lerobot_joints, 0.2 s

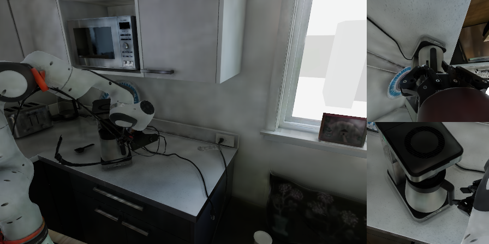R joints -46 -3 23 -132 53 118 -122, 517 -48 175, 27 63 -73, -92 39 0, 47. Camera -311 -723 696, 86 35 -37, 37 -93 -2
{"j1.pos": -45.9, "j2.pos": -2.5, "j3.pos": 23.3, "j4.pos": -132.1, "j5.pos": 53.0, "j6.pos": 117.7, "j7.pos": -121.7, "grip.pos": 53}

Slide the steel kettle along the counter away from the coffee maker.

{"j1.pos": -43.6, "j2.pos": -3.2, "j3.pos": 25.3, "j4.pos": -132.0, "j5.pos": 51.1, "j6.pos": 121.5, "j7.pos": -117.2, "grip.pos": 53}
